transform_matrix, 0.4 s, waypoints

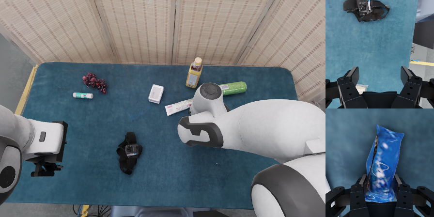R 497 -171 24, 0 0 -100, -99 -16 0, 39. L 332 295 315, -2 0 -100, -100 1 2, 65. Camera 228 -5 880, 38 -2 -92, -6 -100 0
right matrix: 0.161 -0.987 -0.001 0.497 -0.987 -0.161 0.002 -0.171 -0.002 0.001 -1.000 0.024; gripper: 0.039
left matrix: -0.009 -1.000 -0.023 0.332 -1.000 0.009 -0.001 0.295 0.002 0.022 -1.000 0.315; gripper: 0.065

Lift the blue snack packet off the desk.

right matrix: 0.217 -0.976 0.001 0.491 -0.974 -0.216 0.066 -0.164 -0.065 -0.016 -0.998 0.081
left matrix: 0.133 -0.991 -0.023 0.340 -0.982 -0.128 -0.138 0.276 0.134 0.041 -0.990 0.307
